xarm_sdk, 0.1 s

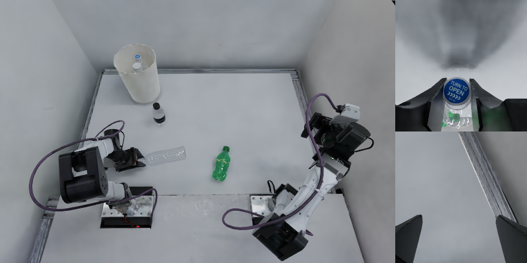R 232 -429 264, 88 -26 -39, -30 -95 -5, 88. L 190 272 23, 6 -24 -97, 98 21 1, 28. Camera -160 18 956, 48 0 -88, 0 -100 0
right.set_servo_cartesian([231.8, -429.3, 263.7, -172.4, -66.5, -24.6])
right.set_gripper_position(850)
left.set_servo_cartesian([190.2, 272.4, 22.7, 179.5, 14.3, 101.8])
left.set_gripper_position(274)

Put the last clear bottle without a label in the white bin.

right.set_servo_cartesian([231.7, -429.4, 263.5, -172.5, -66.5, -24.5])
left.set_servo_cartesian([190.5, 272.5, 26.0, 179.0, 14.1, 101.5])
left.set_gripper_position(0)
